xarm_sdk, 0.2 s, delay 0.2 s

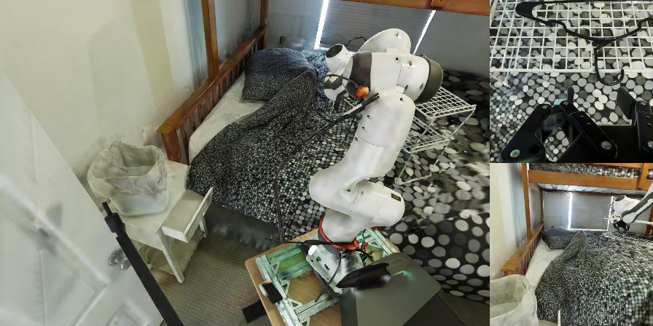R 503 -455 264, 0 -62 -79, -100 3 -2, 59. Camera -297 464 970, 64 -27 -72, -39 -92 0
arm.set_servo_cartesian([503.0, -455.3, 264.0, -178.7, -38.1, -92.2])
arm.set_gripper_position(568)

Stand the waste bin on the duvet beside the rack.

arm.set_servo_cartesian([486.6, -389.2, 330.8, -180.2, -36.0, -91.9])
arm.set_gripper_position(846)
